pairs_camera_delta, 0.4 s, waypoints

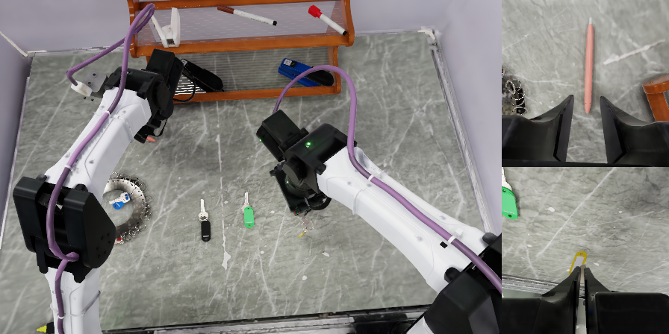R 104 87 666, 0 31 95, 92 -37 12, 7. L -271 -94 750, -67 1 74, 33 -89 31, 36. Camera 748, -1 -31 -95

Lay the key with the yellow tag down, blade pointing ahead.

R: position x=-9 y=-24 z=+46 rotation rx=-0.8 ry=+8.0 rz=+21.8 grip=-7 | L: position x=+0 y=+0 z=+0 grip=+1
